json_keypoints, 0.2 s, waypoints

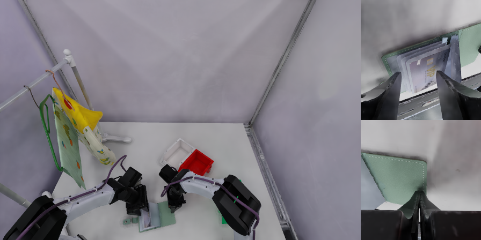R 180 -25 16, -6 22 -97, 19 -96 -23, 0. L 171 106 30, 5 -38 -92, 17 -91 38, 43. Camera -59 -36 893, 68 -3 -73, -1 -100 3
{"right": {"points": [187.5, -51.7, 133.3, 178.0, -15.9, 18.8, 181.8, -35.0, 14.2]}, "left": {"points": [165.3, 151.8, 141.1, 176.2, 77.0, 42.5, 165.3, 134.6, 18.1]}}

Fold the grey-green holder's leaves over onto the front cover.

{"right": {"points": [186.5, -53.9, 130.6, 177.3, -18.3, 16.0, 181.1, -37.4, 11.5]}, "left": {"points": [166.1, 150.6, 136.7, 178.4, 74.7, 39.2, 167.7, 132.3, 13.9]}}
